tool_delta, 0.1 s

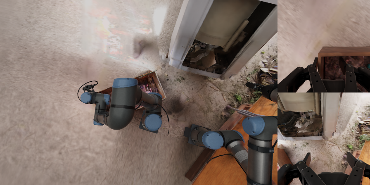R 673 784 177, 14 87 46, 96 -2 -27, 87. L -373 1244 178, -8 98 18, 93 1 36, 55. Camera 1456, 1 99 17, 100 -1 0

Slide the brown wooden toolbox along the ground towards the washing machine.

R500500500500500500501 L491496500501500498499
